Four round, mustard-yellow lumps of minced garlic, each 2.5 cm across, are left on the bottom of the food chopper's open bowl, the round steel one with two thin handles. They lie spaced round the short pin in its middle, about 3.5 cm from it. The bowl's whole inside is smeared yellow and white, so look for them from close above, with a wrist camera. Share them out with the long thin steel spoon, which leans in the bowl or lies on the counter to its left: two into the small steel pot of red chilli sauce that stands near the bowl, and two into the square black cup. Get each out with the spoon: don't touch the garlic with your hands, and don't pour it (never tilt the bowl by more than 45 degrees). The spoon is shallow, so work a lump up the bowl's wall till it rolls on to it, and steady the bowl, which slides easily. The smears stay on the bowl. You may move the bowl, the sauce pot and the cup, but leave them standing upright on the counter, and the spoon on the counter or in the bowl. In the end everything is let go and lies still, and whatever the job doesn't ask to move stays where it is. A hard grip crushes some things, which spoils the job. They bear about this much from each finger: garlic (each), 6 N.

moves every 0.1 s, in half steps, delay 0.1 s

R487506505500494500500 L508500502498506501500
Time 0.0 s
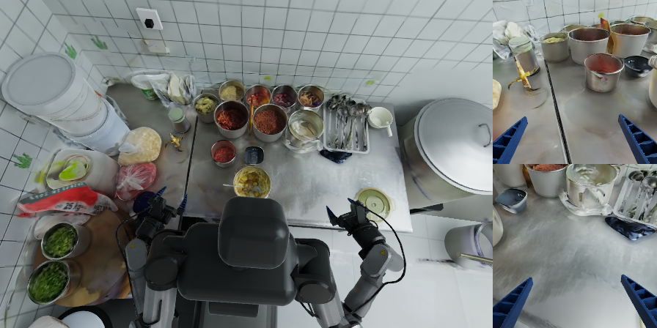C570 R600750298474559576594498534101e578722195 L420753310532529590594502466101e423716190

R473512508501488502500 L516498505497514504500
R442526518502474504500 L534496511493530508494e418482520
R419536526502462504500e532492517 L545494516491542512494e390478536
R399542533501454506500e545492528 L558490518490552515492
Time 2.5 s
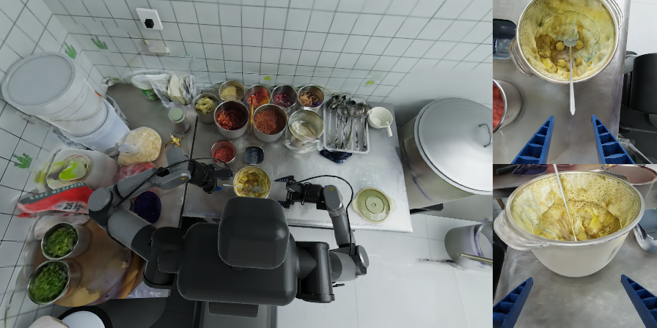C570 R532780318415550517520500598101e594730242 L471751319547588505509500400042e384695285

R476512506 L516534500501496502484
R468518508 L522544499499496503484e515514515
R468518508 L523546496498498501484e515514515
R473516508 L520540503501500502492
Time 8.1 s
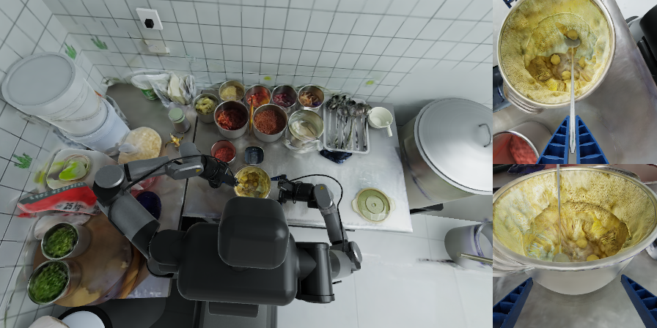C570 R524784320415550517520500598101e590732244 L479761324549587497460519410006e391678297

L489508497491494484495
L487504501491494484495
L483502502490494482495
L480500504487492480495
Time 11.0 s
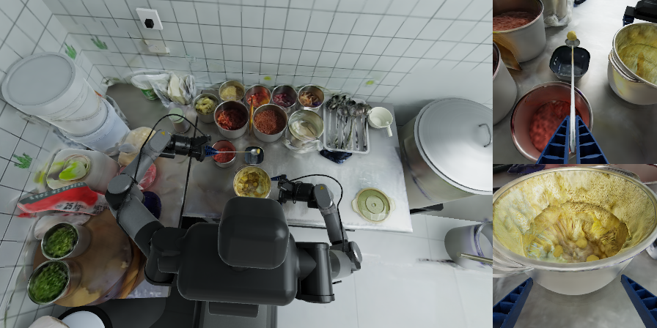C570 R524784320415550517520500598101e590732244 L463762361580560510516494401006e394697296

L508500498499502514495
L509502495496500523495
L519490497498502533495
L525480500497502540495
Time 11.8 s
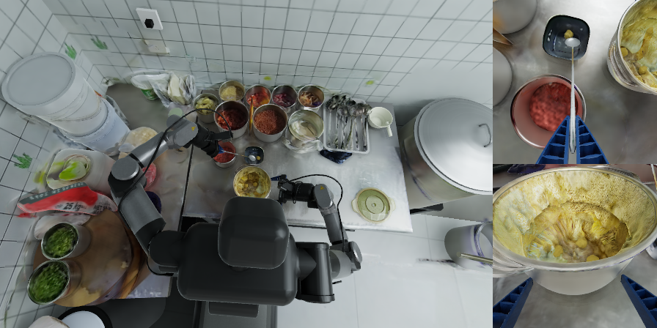C570 R524784320415550517520500598101e590732244 L473753360541591503518495402006e407678307

L531462510499500530495
L523474508501502518495
L507490505500500509495
L502496504
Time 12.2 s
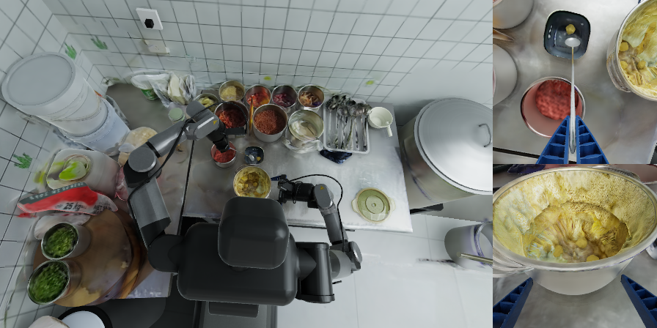C570 R524784320415550517520500598101e590732244 L478748361527596501518497402006e418672312

L497500504
hold
hold
hold
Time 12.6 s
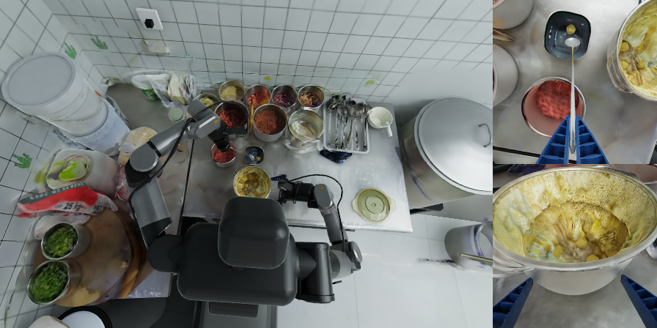C570 R524784320415550517520500598101e590732244 L478748362527596502518497402006e418671312

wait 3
L492490498500500496495
L485478494501500490495
L472452483503498480495
L465434474503500476495
L461420462503498476495
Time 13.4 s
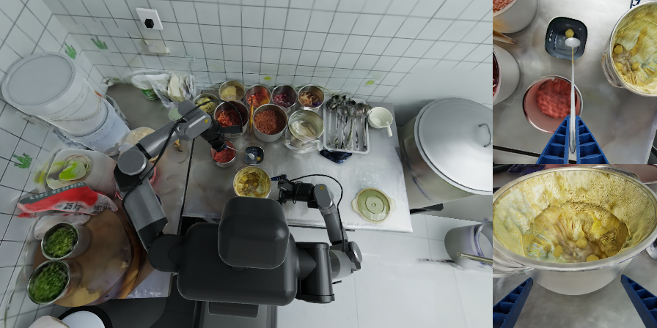C570 R524784320415550517520500598101e590732244 L474741360535594503518496402006e410669308

L468416449503496476495
L475430425504494482495
L479448404503494489495
L492478381501494497495
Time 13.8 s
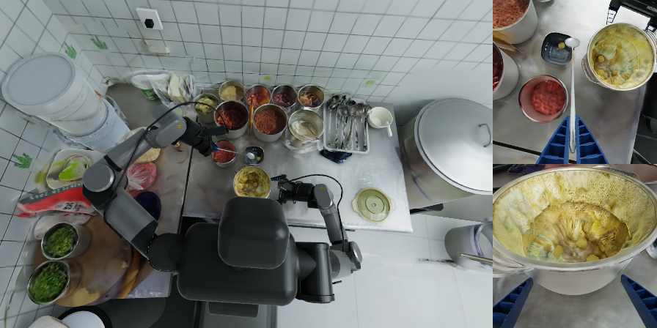C570 R524784320415550517520500598101e590732244 L467725344549587507521495402006e392663294

L499498370499492503495
L511516375495490512495
L520522391491486516495
L538526429483478519495
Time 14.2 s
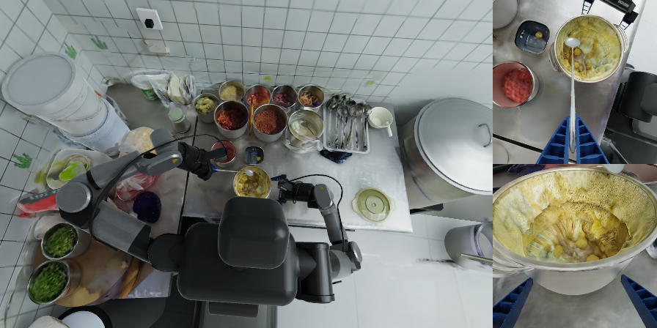C570 R524784320415550517520500598101e590732244 L469727320542590507532493406006e387658287

L547530461474472523495
L557534492471470525495e593520602
L561536512469466526495e609524598
L562540516470466524495
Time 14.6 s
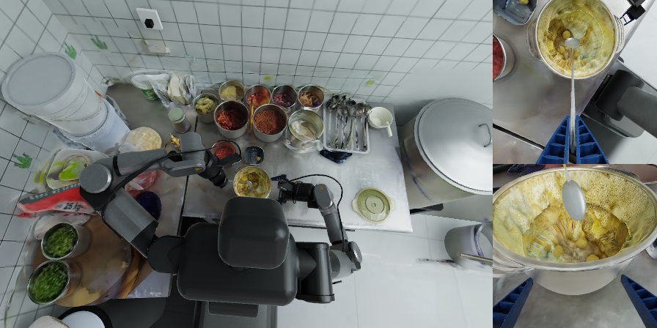C570 R524784320415550517520500598101e590732244 L479734317524597496557482419006e401660300

L556542515474468523495
L538532511483478519495
L526522506491488512495
L513510502496494505495e526486506
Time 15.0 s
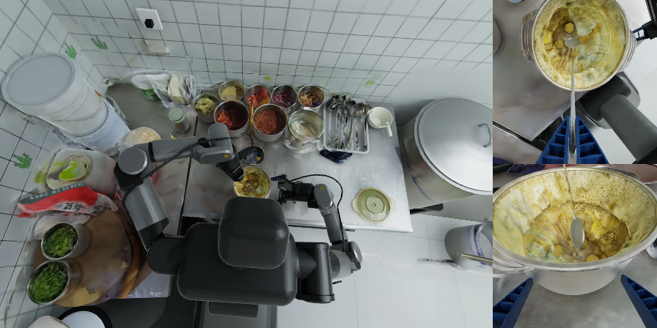C570 R524784320415550517520500598101e590732244 L488740320513598486572481433006e417663310

L504504500e511484499
hold
hold
hold
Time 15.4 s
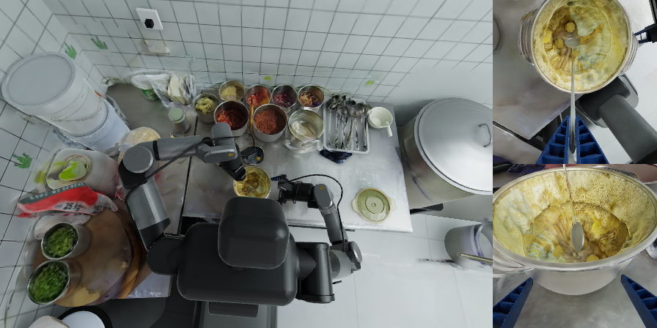C570 R524784320415550517520500598101e590732244 L488741319513598485572481434006e420662311

hold
R503500501 L500504500
L500510500
L498522501500498496495
R502498499 L496530502
L496526500501500497495e492498498
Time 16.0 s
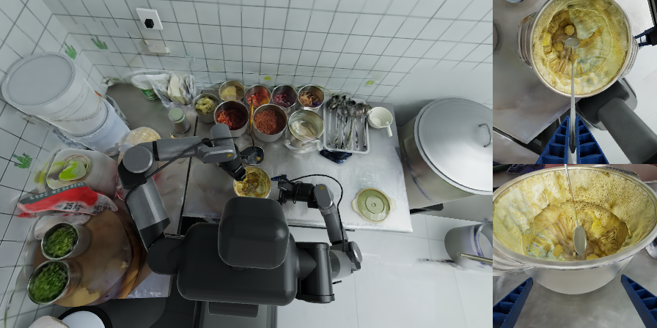C570 R525784320415550517520500598101e590732244 L488744320515598486573479434006e418662311

L497518499e496494497
L487510498502500492495
L481506494504502486495
L467500493505500479495
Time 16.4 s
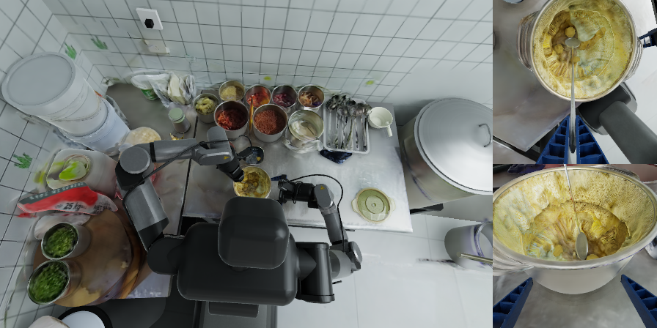C570 R525784320415550517520500598101e590732244 L486747320521597487571476434006e412663308

L459494495507498471495
L454498500508498468495
L459502500509500470495
L466504496509502475495
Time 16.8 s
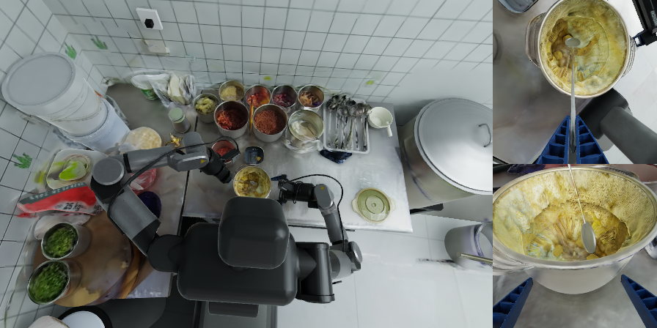C570 R525784320415550517520500598101e590732244 L478746320541591493564466431006e396664298

L471502493509506479495
L480498493507506484495
L485494494507504487495
L487490493508504489495
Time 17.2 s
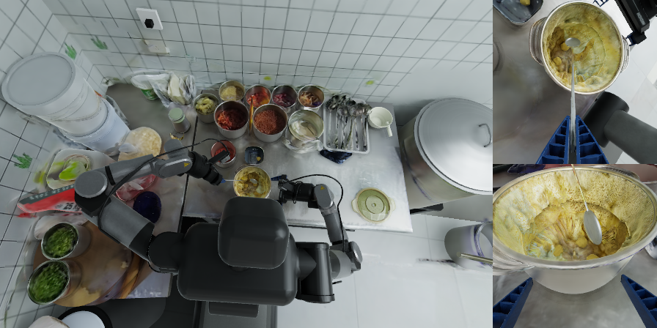C570 R525784320415550517520500598101e590732244 L474745320552585497556463426006e386665289

L484490493508502489495
L478486489508504486495
L472486483510506485495
L461486476514506481495
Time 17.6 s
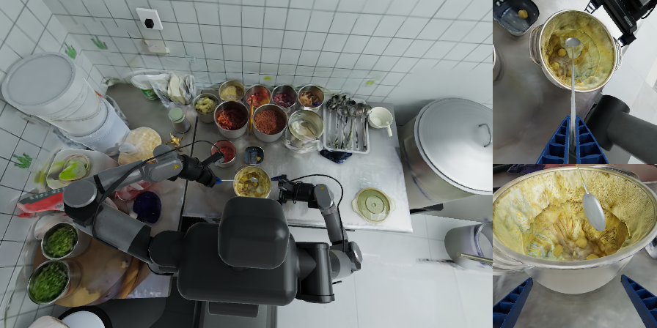C570 R525784320415550517520500598101e590732244 L471743318559581501551463422006e381664281

L453486469519506476495
L443494463523506471495
L437500457527506469495
L429506457532510467495e493466424
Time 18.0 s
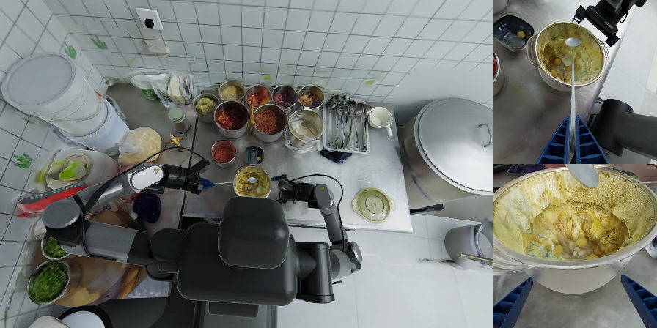C570 R525784320415550517520500598101e590732244 L461740312574567508537469413006e375659264

L420508457540512464495e497476440
L417492473544516471495e500476450
L416476484547518477495e504474457
L432462517539514488495e503480473
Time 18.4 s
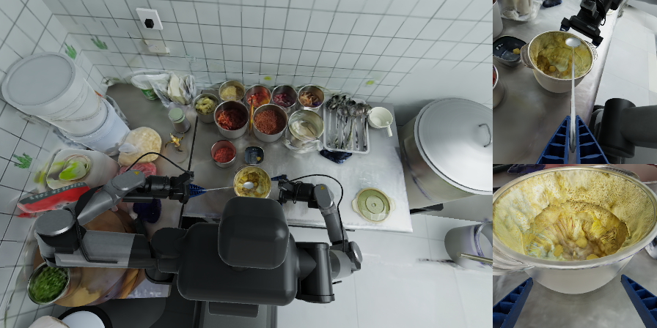C570 R525784320415550517520500598101e590732244 L451739306584553511523483404006e375656257

L453456544527510499495e502490492
L481480574512506505495
L496506593505506504495
L502530599503506505495
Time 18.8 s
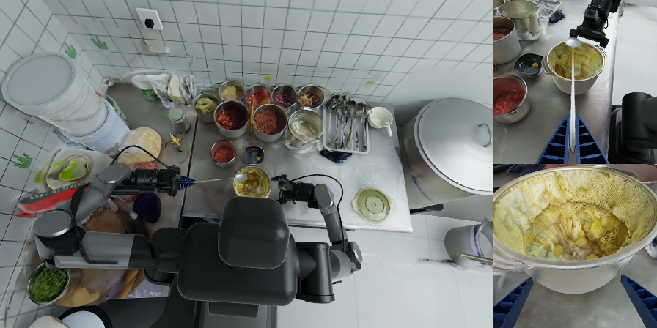C570 R525784320415550517520500598101e590732244 L445735320584553513519494402006e375659260

L504544598502506508495
L506548586499504507495
Re507494501 L507544579499504507495
Re507494501 L505532554498502505495
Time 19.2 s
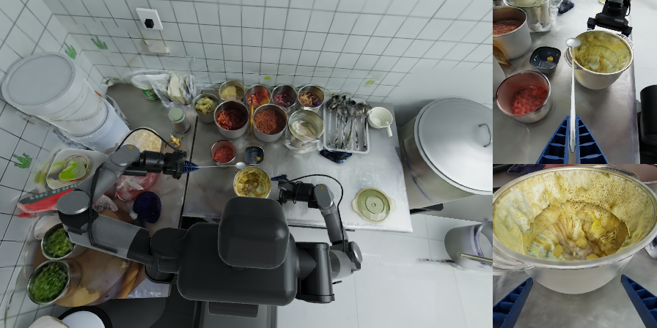C570 R525784320415550517520500598101e590732244 L445743336582557511517495402006e377668274

L504522537e512534530
L501512515e504522511
L502504504
hold
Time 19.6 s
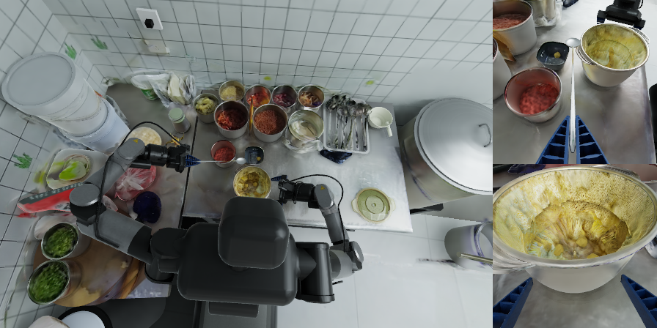C570 R525784320415550517520500598101e591732244 L445747343581558510516495401006e379674280

hold
hold
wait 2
L506486499500502509495
L511472499498502517495
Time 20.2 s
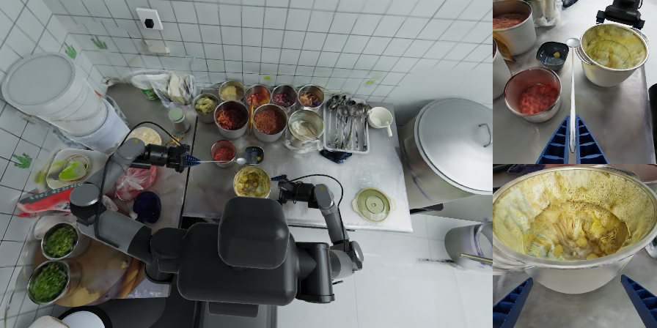C570 R525784320415550517520500598101e591732245 L445747343580560510516494401006e379673280

L529434498499502530495
L541410496496500543495
L558398482501502543495
L564406463500502541495
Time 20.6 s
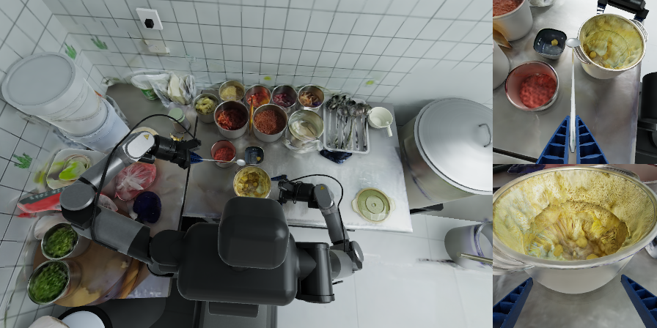C570 R525784320415550517520500598101e591732245 L452732340560580507520494402006e381662280

L562442430499498530495
L564470408502494520495
L556502398495490516495
L558518402493488516495
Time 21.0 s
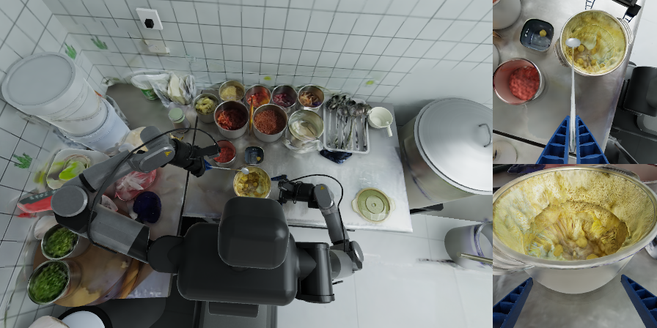C570 R525784320415550517520500598101e591732245 L464726324544590508528494404006e385656283

L556528432485480518495e536506558
L556530460475472521495e561514585
L559536491469466522495
L558540509467464523495
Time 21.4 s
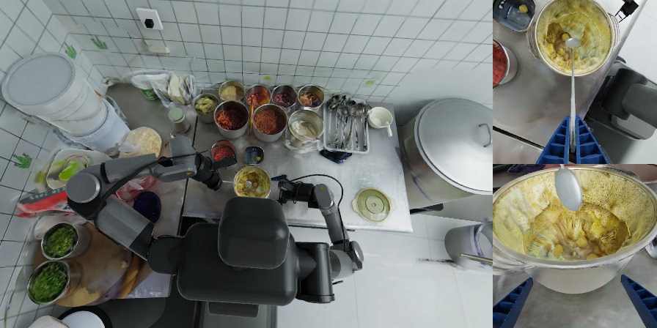C570 R525784320415550517520500598101e591732245 L476732314530596499550484415006e396657294

L554542516471466523495
L551544513475468521495
L535534510484478516495
L522524506490486510495
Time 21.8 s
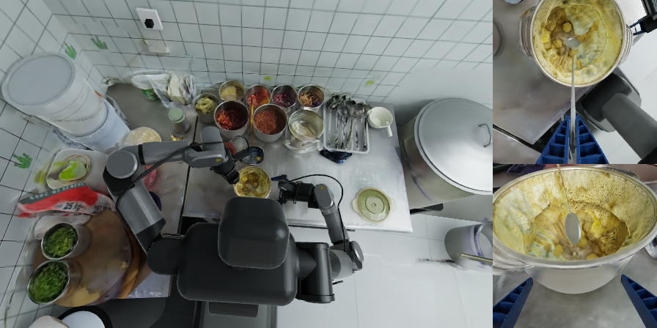C570 R525784320415550517520500598101e591732245 L485740317517598487570479431006e412660307

L511510503496494505495
hold
hold
hold
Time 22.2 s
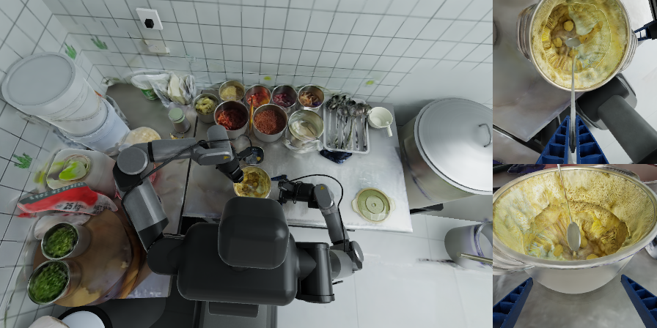C570 R525784320415550517520500598101e591732245 L487742318515598486572479434006e416661309

L500506500
L500512500
L502526504499498498495
L502534504
L501530502499498498495
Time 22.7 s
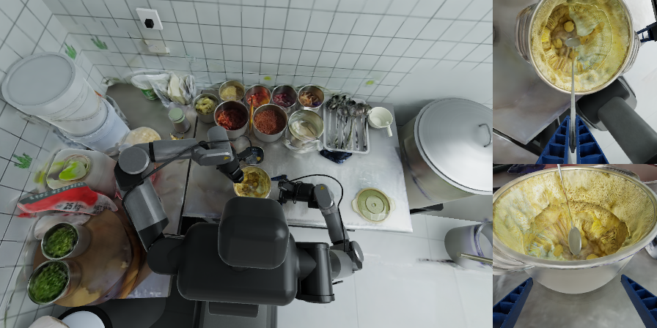C570 R525784320415550517520500598101e591732245 L487746318516598486572478435006e416662310

L501522502
L491520500502500492495
L484522500505502488495
L472528499507502480495
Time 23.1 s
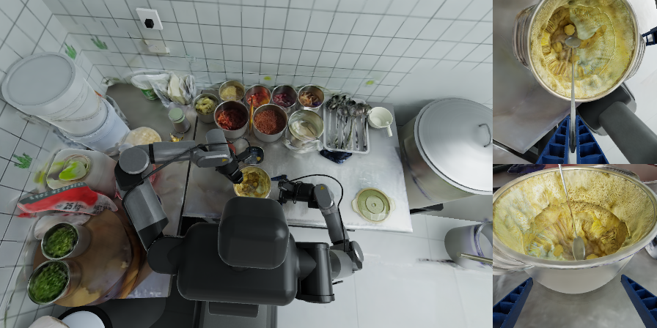C570 R525784320415550517520500598101e591732245 L486750319521597487571476434006e411665308

L467532498507502471495
L462538502509502470495
L469540506511504471495
L478530505510506476495
